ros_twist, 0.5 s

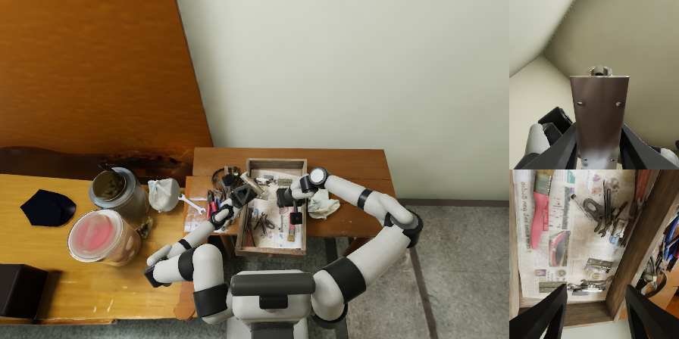R 370 -76 244, 8 25 -96, -13 96 24, 47. L 386 47 381, 8 -45 89, -66 65 38, 31. Camera -106 23 1278, 53 1 -85, -2 -100 -3

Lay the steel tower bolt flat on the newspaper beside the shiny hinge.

right_twist: {linear: {x: -0.031, y: 0.069, z: 0.241}, angular: {x: 0.54, y: -0.21, z: 0.51}}
right_gripper: {position: 0.048}
left_twist: {linear: {x: -0.001, y: -0.011, z: -0.014}, angular: {x: 0.12, y: 0.14, z: -0.33}}
left_gripper: {position: 0.000}
